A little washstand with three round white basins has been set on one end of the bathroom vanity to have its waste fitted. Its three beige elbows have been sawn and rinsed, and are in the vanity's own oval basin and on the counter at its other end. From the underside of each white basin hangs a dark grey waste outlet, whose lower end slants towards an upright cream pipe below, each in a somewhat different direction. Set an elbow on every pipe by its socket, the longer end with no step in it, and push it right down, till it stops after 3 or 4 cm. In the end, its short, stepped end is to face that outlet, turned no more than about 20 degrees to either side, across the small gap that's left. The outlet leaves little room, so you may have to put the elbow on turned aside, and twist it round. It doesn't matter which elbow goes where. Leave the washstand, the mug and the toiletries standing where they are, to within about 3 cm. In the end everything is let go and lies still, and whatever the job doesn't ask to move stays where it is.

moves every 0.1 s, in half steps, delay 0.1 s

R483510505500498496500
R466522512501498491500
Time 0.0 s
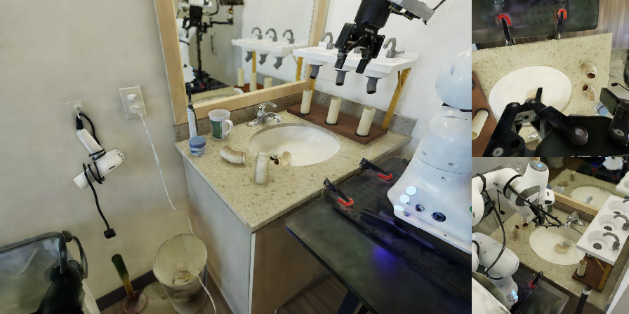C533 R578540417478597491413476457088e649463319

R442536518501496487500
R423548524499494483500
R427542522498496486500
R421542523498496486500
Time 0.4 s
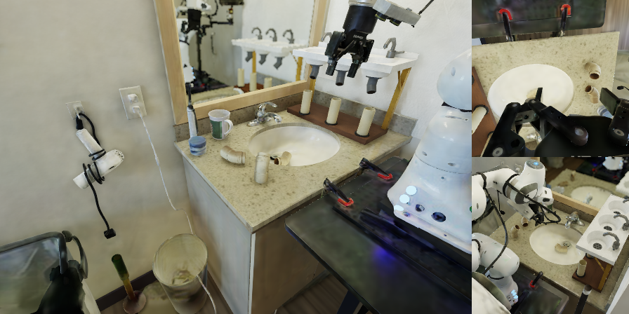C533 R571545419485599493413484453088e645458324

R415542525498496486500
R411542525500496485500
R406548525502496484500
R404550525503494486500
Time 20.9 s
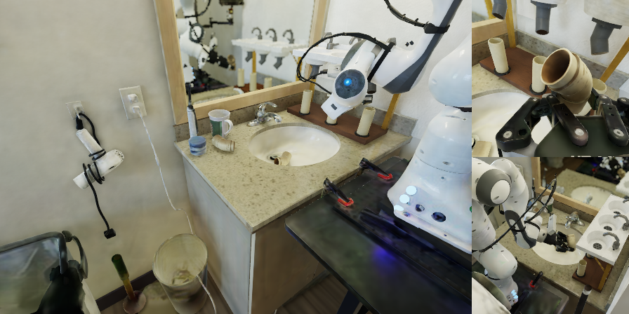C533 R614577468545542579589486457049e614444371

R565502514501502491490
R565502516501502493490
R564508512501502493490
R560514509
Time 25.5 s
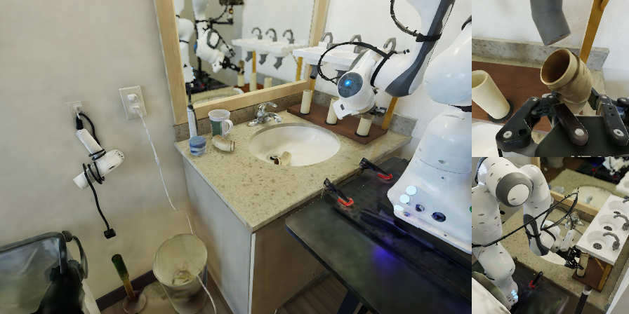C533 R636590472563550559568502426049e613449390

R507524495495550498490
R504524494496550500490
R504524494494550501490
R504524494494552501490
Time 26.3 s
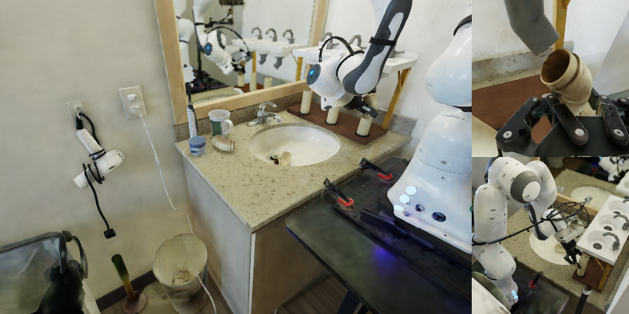C533 R637590470584550521524502403049e607454400

R503520497496528500521
R503520497496518500521
R503520497496512500521
R502514499496508500514
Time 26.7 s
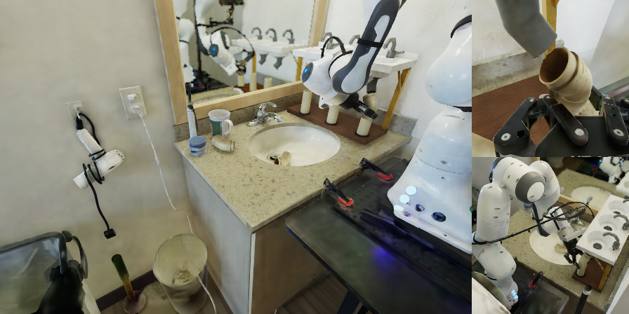C533 R638592469586550513515500401065e606456403

R497504503498506501505
R493498505499506503500
R495494504
R496494502
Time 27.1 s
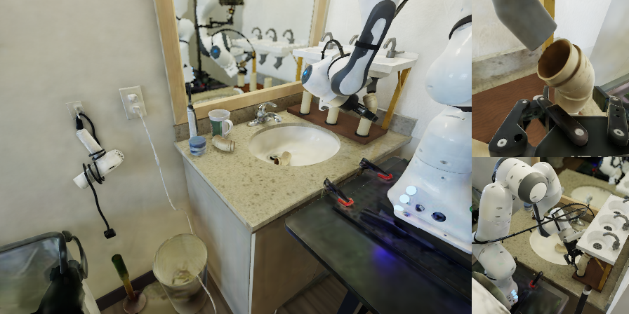C533 R638593470585551510512501401070e606457405

R500496500
hold
hold
hold
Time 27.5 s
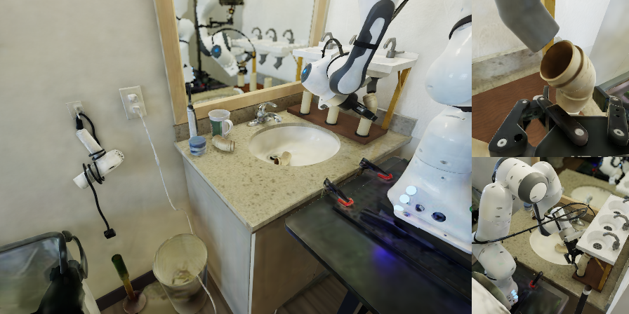C533 R637593470585551510511500401070e606457405

R500496500499490498500
R498496501502482499500
R496494502502466499500
R494492501502454499500
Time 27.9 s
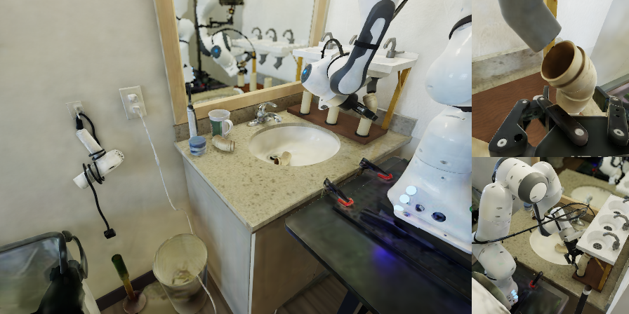C533 R638592470586550513516498401070e606457404

R490490498503446503500
R486488493505444507500
R485486491506444508500
R486486488504444509500
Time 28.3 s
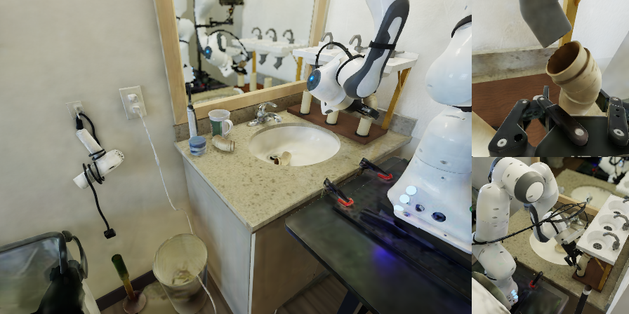C533 R638592472581548535541497409070e608454400

R486488487504452509500
R487492484502458510500
R486496482502472510500
R488498483502482510500
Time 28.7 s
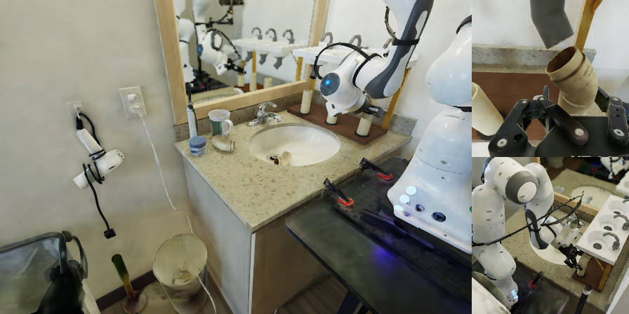C533 R637590473573547550558497418070e610451395

R489502485502490510460
R488504488500492511460
R489506489500494511460
R489506489500494511460
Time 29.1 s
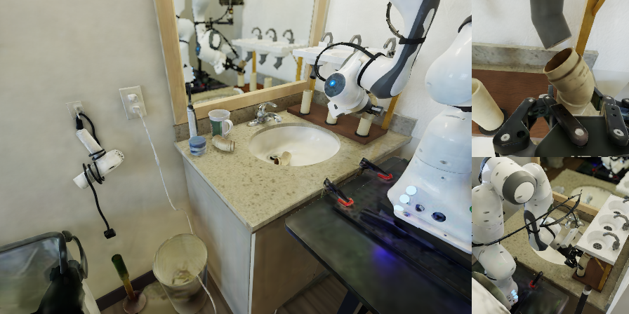C533 R637590472571547553561497421049e611450393

R490502491502496510460
R492502492501496508460
R492504492500498504460
R492504492
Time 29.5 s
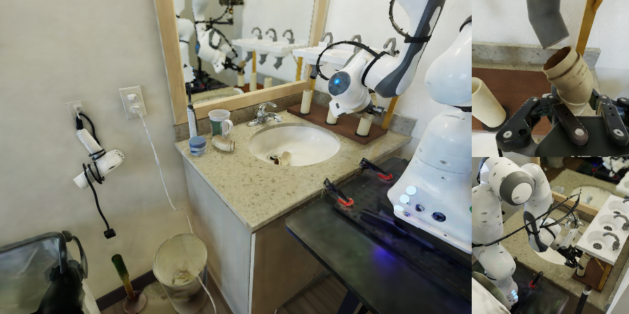C533 R637590472568549554562500422049e612450391

R492504492
R492504492
R492504492
R492508492498506501490
R492514492499514503490
R493520490497526503490
R493526490497538503490
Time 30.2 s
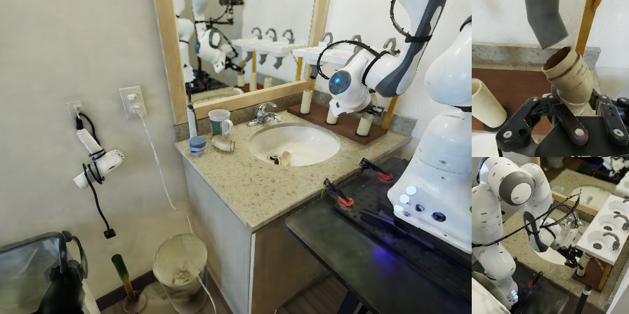C533 R637589472569550552559502420049e612450391

R493526490496530500490
R493526490494532496490
R493528490493536494490
R493526490493542494490
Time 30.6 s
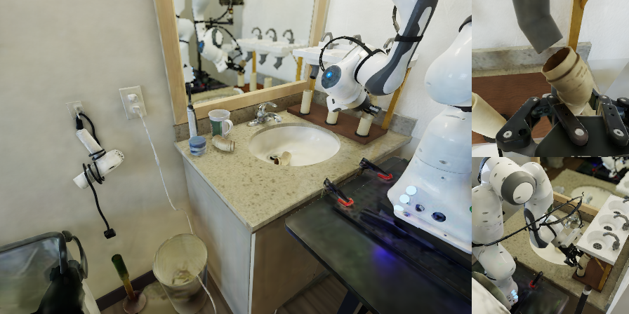C533 R637590471574552541546504411049e611450393

R493526490493544494490
R493526490492546492490
R492526491492546492490
R492524492492542492490
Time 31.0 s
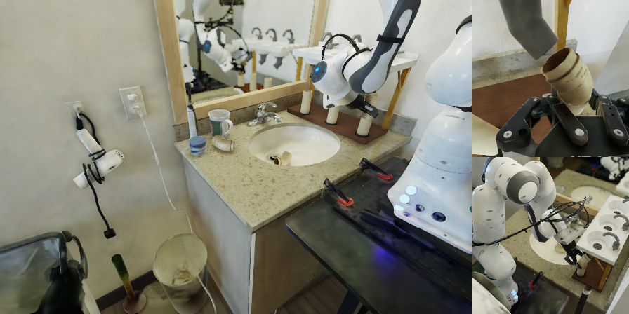C533 R637590470581553525527505404049e609452397

R492522492491536493490
R491522495491526493490
R491524495491516493490
R491524495491512495490
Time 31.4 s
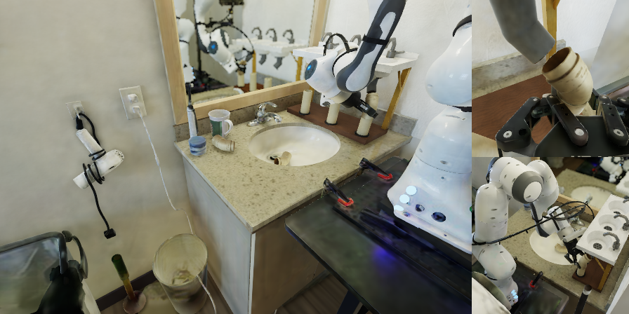C533 R637590470584552516516504401049e607454400

R492522497492510497490
R492522497492510497490
R492522497492510497490
R492522497492508497490
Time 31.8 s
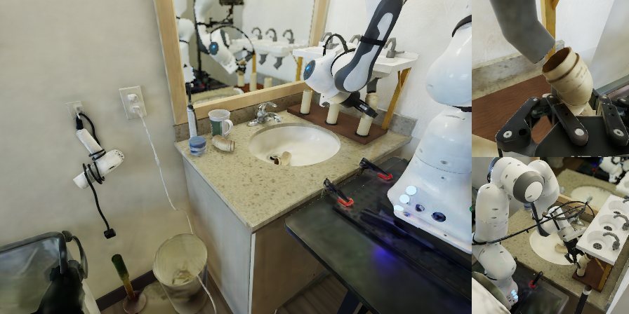C533 R637590470585551513513504401049e607455401

R492524497493506499490
R492522497494502501490
R492522497494502501490
R492522497494502501490
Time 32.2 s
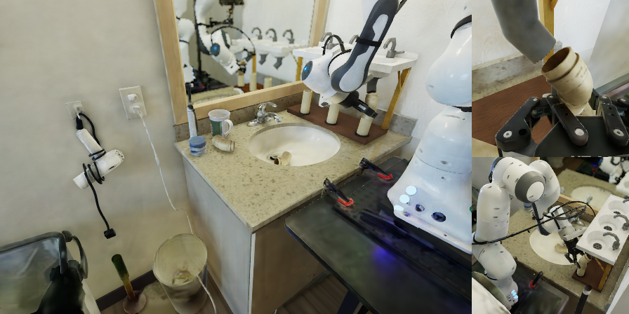C533 R638590470586550512512503401049e606456402

R492522497494502501490
R492522497494500501514
R492522497494500501513
R492522497494500501513
R495520498494500501507
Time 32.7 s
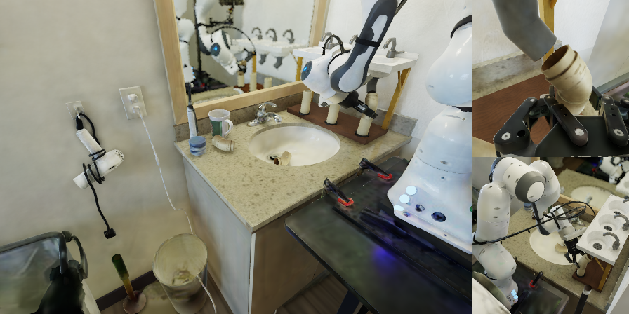C533 R637591470585551511511502401062e606456403

R499510498
hold
R502496499
R501492497
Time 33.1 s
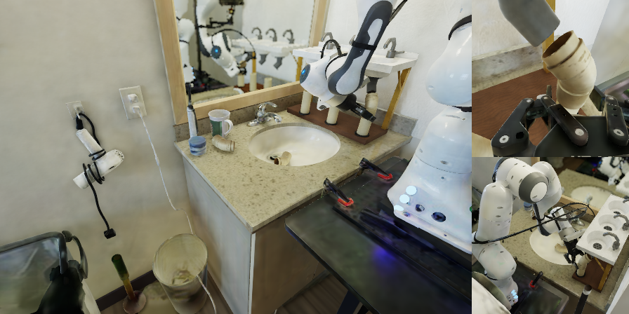C533 R636594470585551510511500401062e605458405

R503492497
R503492497
R503492497
R490486496502500499526
R478478494502500499526
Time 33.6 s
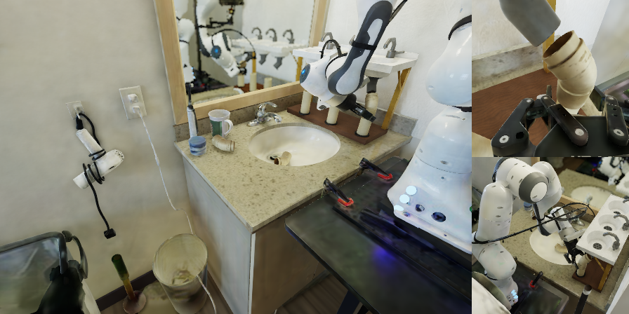C533 R636593470585551510511500401065e605457405

R457466492502500499523
R441454490501500497514
R424456489504502500505
R413464489510502504500
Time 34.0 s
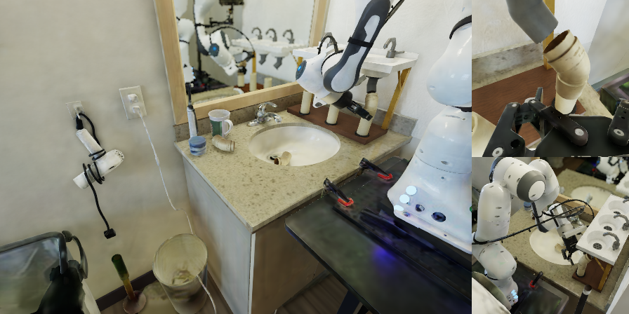C533 R628590469584553510511501401088e604456402

R431474490510502504500
R433484490514504507500
R429492491519508509500
R424496491520510511500
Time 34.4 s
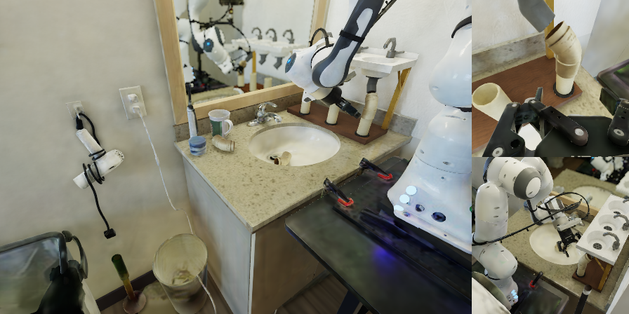C533 R616588468581557512510506401088e602455399

R414502493523510514500
R410508493525510518500
R406512494526510519500
R431512497520510516500
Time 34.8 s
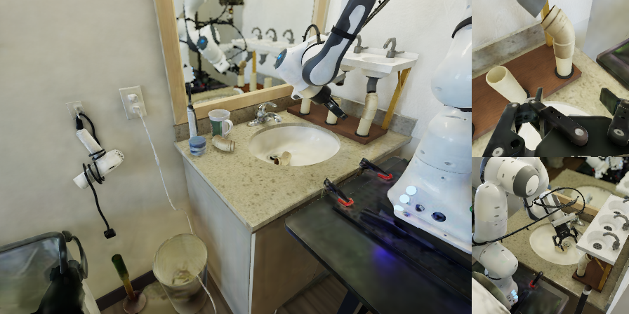C533 R603589466576563515506516401088e600455397

R431514497520510517500
R424518495522512521500
R413520494524512525500
R430516495519510518500
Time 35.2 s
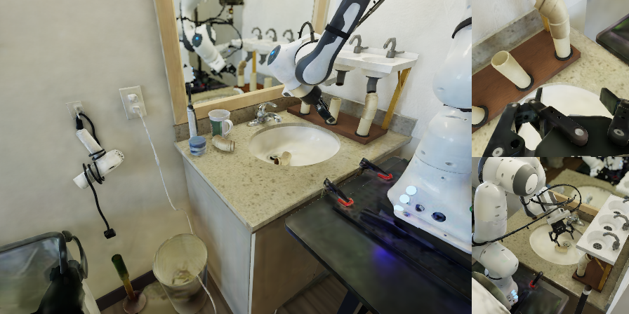C533 R591591466570569518499525403088e598454396

R426516495519510518500
R421520494520512522500
R410524493522514526500
R430520493517512519500
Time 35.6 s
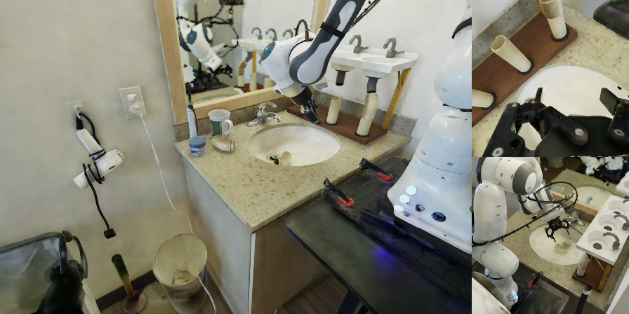C533 R581592465564574521493532406088e597454395

R426522495517512519500
R419524493518512521500
R408528493519514524500
R427526492515512520500
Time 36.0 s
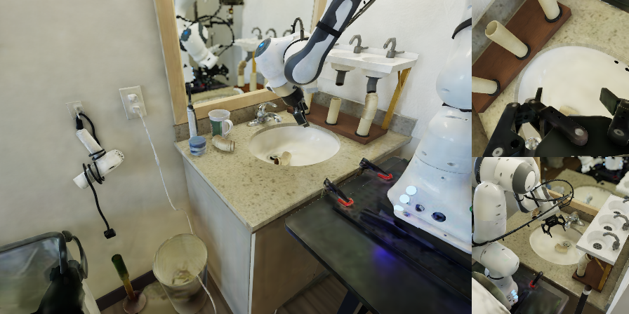C533 R568594463556579525484539409088e595455395

R424526491513512521500
R420528491514514522500
R407528492515516526500
R427526492513512521500
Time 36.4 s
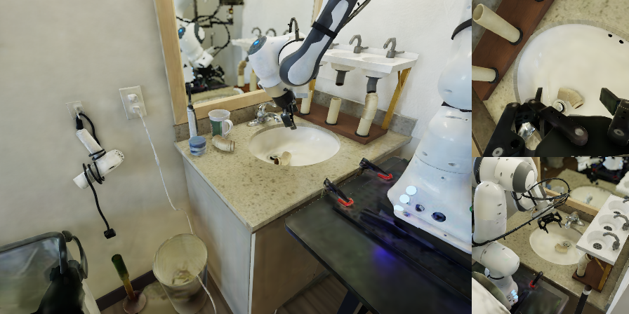C533 R557595462547584528475543413088e593455394

R424526491511512521500
R419526489512514523500
R407526490514516527500
R426524490509512522500
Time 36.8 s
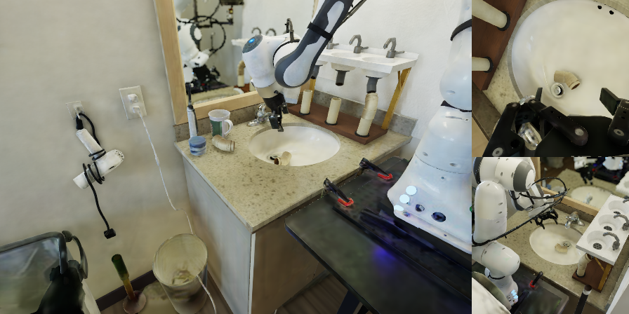C533 R545597460538587531466544417088e591456395

R424524489509512522500
R417524490510514524500
R407522490512516528500
R424522491509512520500
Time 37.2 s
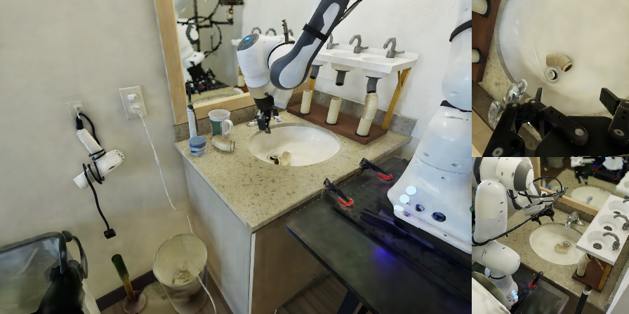C533 R533598458529590533455543421088e589457395

R424522491509512522500
R418522491510512524500
R407522490510514528500
R428520494509510520500
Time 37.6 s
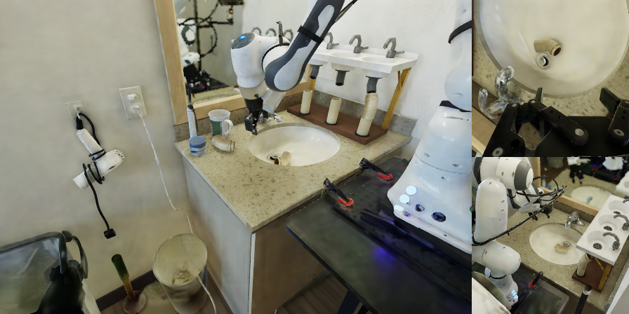C533 R521599456519592534445539426088e586459395

R426520495509510522500
R420522495508512525500
R412522492510514528500
R405522491508514529500
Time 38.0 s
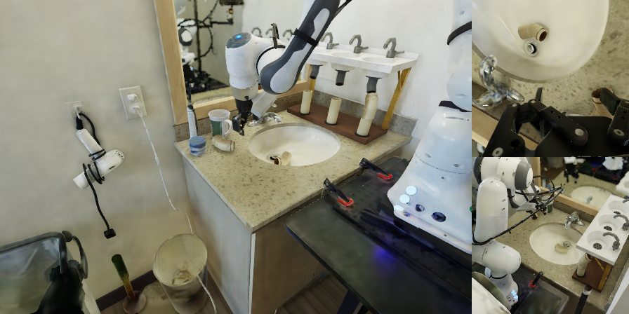C533 R509599454509593536437534430088e583460395

R407524492508514529500
R417524494509512527500
R427524496508512523500
R438526498507510521500
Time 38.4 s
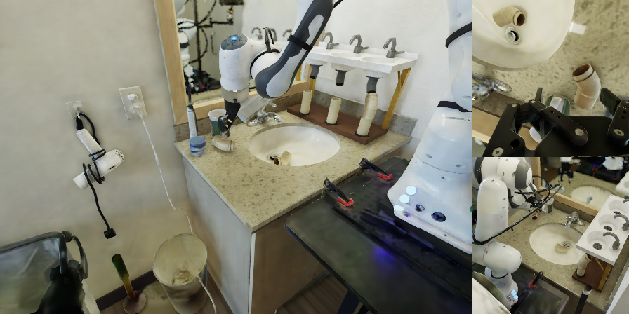C533 R497599452498592539428526435088e580463396

R447524499505508517500
R457524501504506516500
R468522501505506511500
R473522503504504509500
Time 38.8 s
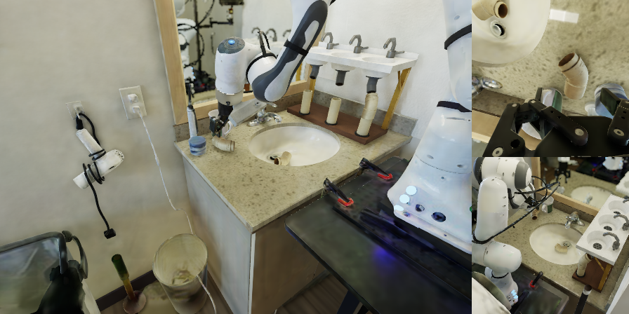C533 R490600451492591541424521438088e577464396

R475520502503504507500
R474520500503504507500
R476522499504504509500
R476522499504502509500
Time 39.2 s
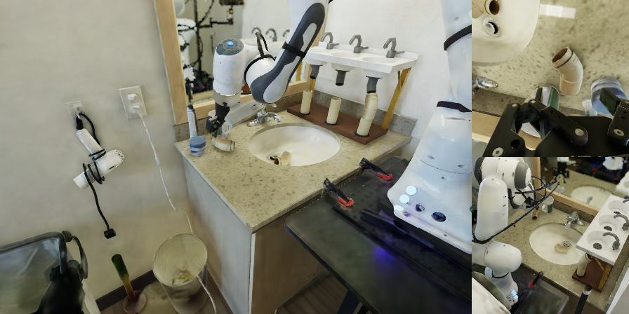C533 R487600450489590541422518440088e576465396

R481522502505502507500
R488522503
R493520503
R494520502
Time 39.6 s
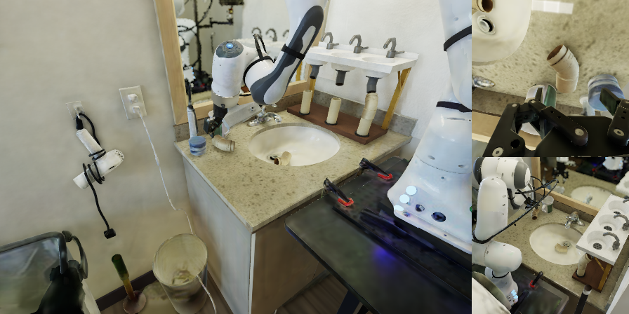C533 R485600450488590542421517441088e575466395

R494520502
R494520502
R496518502
R496512502
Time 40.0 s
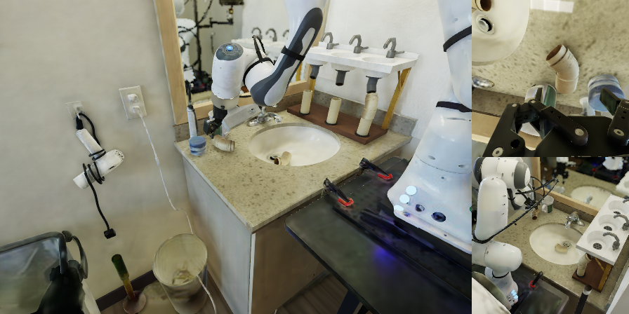C533 R485602450487589543421518441088e574467396

R498506501
hold
hold
R500496500
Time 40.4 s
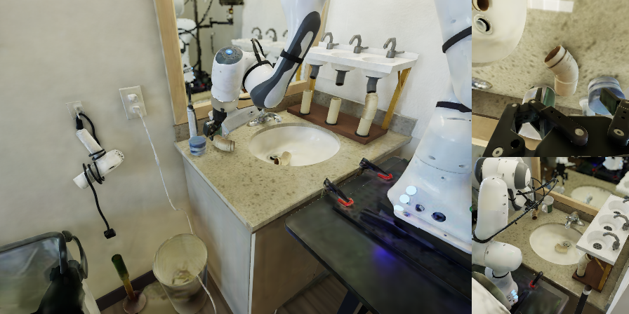C533 R484603451487589544421517441088e573468396

R502496499
hold
hold
hold
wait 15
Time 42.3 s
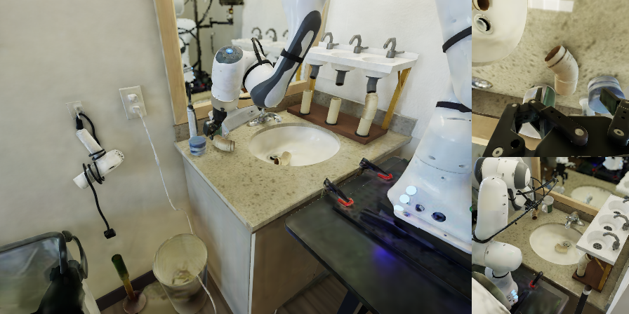C533 R485603450487589543421517441088e573468396

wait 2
R499520509498500501480
R498538516499498503480
R494552522497498503483
R490562524497498503493
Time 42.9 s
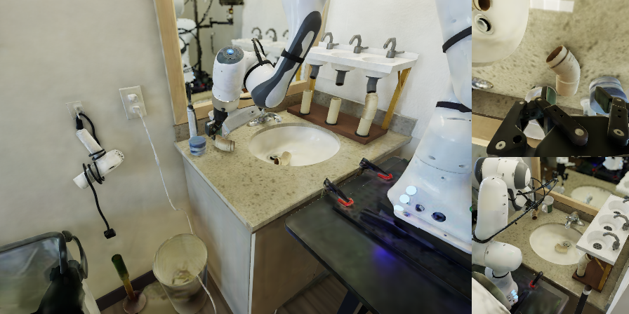C533 R486604451487589543422517441068e573468397

R484562524
R477554523
R476542519
R475536517
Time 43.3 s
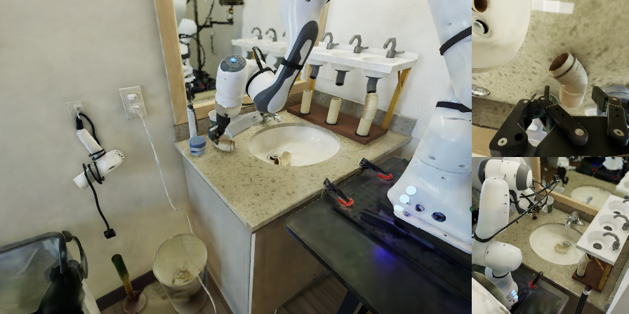C533 R487611453487590542422517440068e571472399

R475534517
R477534516
R477534516
R477536516
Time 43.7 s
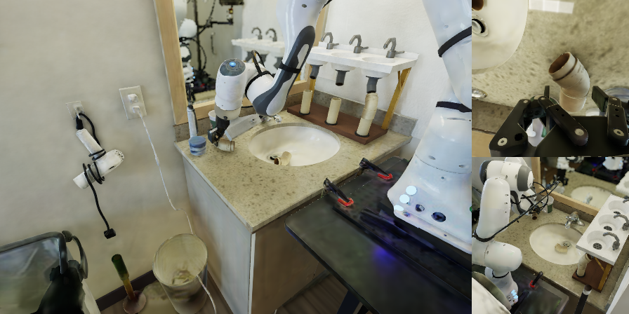C533 R486613455487590542422516440068e569474400

R477532516
R478526514
R479522511
R480518509
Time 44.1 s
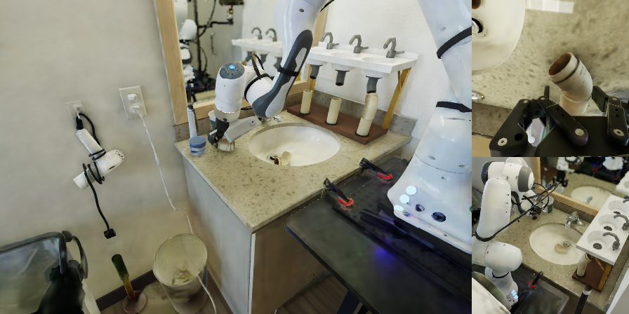C533 R486615456487590542422516440068e568476401

R482516508
R482516508
R485516506
R489512505
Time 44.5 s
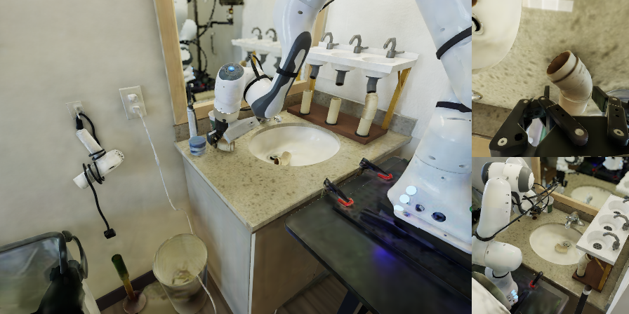C533 R484616456486590542422516440068e567477402

R493508503
hold
hold
R502496499
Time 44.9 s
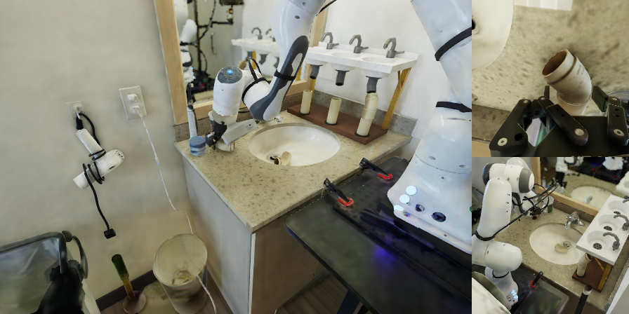C533 R483618457485589542422516440068e566479402

R504496498
R504496498
R504496498
R504496498
R504496498
R504496498
R504496498
R504496498
R504496498
R504496498
R504496498
R506498498
R505498496
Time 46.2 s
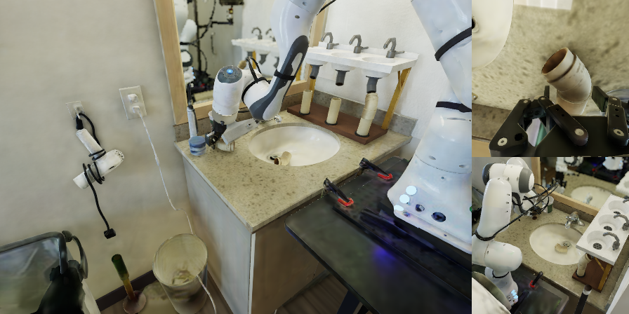C533 R483617457485589542422515440068e566478402

R504500498
hold
hold
hold
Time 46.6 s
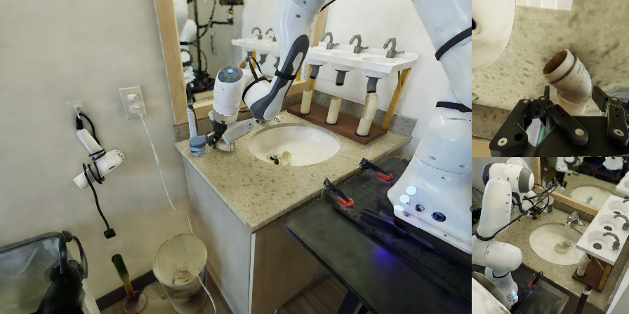C533 R483617457485589542422516440068e567478402

R500500500500500500460
R500500500500500500460
R500500500500500500460
R500500500500500500460
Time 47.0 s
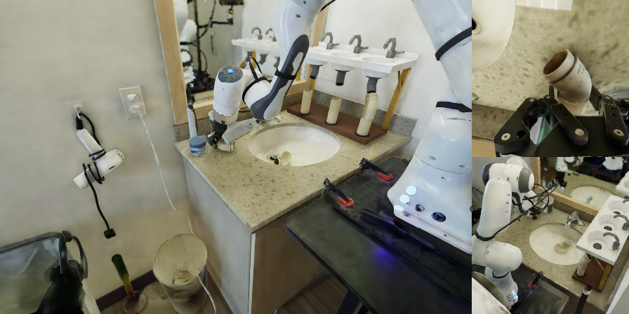C533 R483617457485589542422516440049e567478402

R500500500500500500460
R500500500500500500460
R500500500500500500460
hold
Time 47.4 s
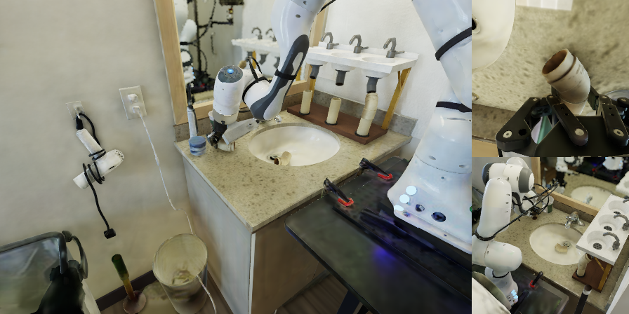C533 R483617457485589542422516440049e567477402

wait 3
R500484500
R500468500
R508456492502492495490
R518448481505486487490
R537448475508476477490
R554450473511470469490
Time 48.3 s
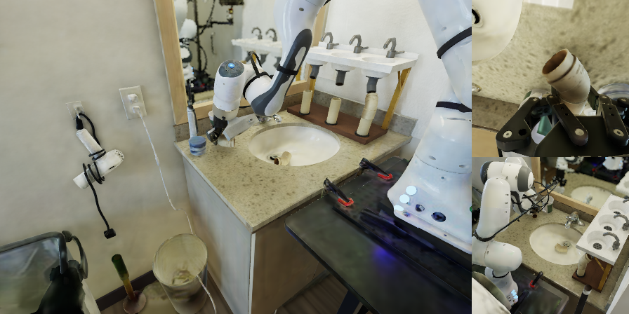C533 R484611456485589544426519436049e569473400

R571452478513464464490
R583454484516462461490
R594454495518462460490
R600454501520460459490
